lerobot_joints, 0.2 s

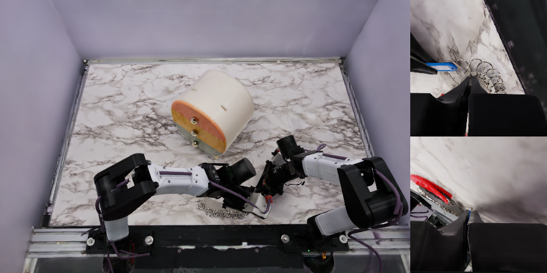R joints 17 84 28 -22 -35 43, 152 -131 15, -2 61 -80, -39 -74 -55, 3. L joints -69 104 58 -12 25 42, 101 -90 31, -22 -61 -76, -89 45 -10, 3. Camera -164 38 965, 49 0 -87, -1 -100 0
{"right_j1.pos": 16.8, "right_j2.pos": 84.2, "right_j3.pos": 28.3, "right_j4.pos": -22.0, "right_j5.pos": -35.3, "right_j6.pos": 43.4, "right_grip.pos": 4, "left_j1.pos": -69.1, "left_j2.pos": 103.8, "left_j3.pos": 58.4, "left_j4.pos": -11.8, "left_j5.pos": 25.4, "left_j6.pos": 42.1, "left_grip.pos": 4}

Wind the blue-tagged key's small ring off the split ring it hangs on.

{"right_j1.pos": 16.8, "right_j2.pos": 84.2, "right_j3.pos": 28.3, "right_j4.pos": -22.0, "right_j5.pos": -35.1, "right_j6.pos": 43.4, "right_grip.pos": 0, "left_j1.pos": -68.2, "left_j2.pos": 103.4, "left_j3.pos": 56.5, "left_j4.pos": -8.8, "left_j5.pos": 27.4, "left_j6.pos": 41.9, "left_grip.pos": 0}
